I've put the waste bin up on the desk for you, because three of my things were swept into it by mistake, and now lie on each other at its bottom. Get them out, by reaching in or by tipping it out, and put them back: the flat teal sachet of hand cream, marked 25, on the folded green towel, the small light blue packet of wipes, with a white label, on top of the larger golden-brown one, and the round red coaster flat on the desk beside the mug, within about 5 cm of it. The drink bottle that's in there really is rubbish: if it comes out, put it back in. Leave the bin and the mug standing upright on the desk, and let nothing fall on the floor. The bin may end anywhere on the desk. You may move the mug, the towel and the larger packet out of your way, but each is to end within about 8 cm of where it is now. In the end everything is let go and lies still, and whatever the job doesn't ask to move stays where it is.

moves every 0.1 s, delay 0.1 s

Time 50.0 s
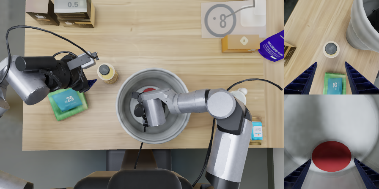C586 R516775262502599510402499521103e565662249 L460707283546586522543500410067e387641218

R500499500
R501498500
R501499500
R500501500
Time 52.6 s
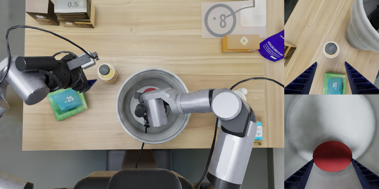C586 R517768262502599510402500521091e567657249 L460707283546586522543500410067e387641218

R505457500500512500500
R502444502501515500500
R502436501500518501500
R500432502501520501500
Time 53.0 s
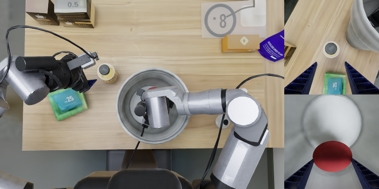C586 R520749261504600508408501540091e571645247 L460707283546586522543500410067e387641218

R500432502501521500500
R500432502501520501500
R502432505501520501500
R507433505501521501500e511482488
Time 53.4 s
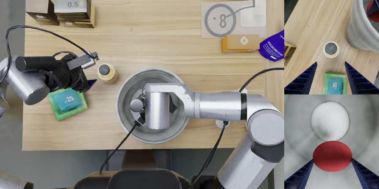C586 R521721261507600506425501566091e575630242 L460707283546586522543500410067e387641218

R511433506502522501500e512487489
R531450506501521501500
R548464509501520501500
R561484510500518501500
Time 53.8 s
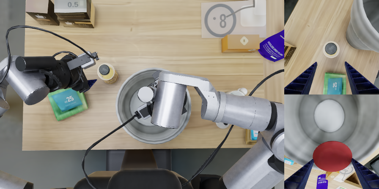C586 R531698263508600505448500585091e582624235 L460707283546586522543500410067e387641218

R563496510500515501500
R567504508499514500500
R567504508499513500500
R566511508499515500500
